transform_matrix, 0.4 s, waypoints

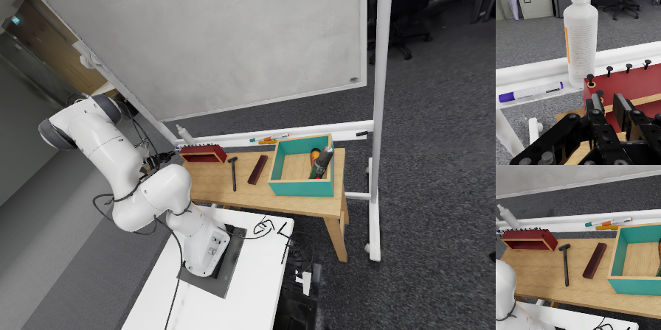R 398 453 94, 87 -23 -44, -27 -96 -2, 19. Camera -149 -564 700, 51 51 -69, 30 -86 -41
matrix: 0.419 -0.268 0.868 0.398 -0.137 -0.963 -0.231 0.453 0.898 -0.022 -0.440 0.094; gripper: 0.019

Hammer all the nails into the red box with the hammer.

matrix: 0.413 -0.674 0.612 0.377 -0.544 -0.722 -0.428 0.349 0.730 -0.156 -0.665 0.099
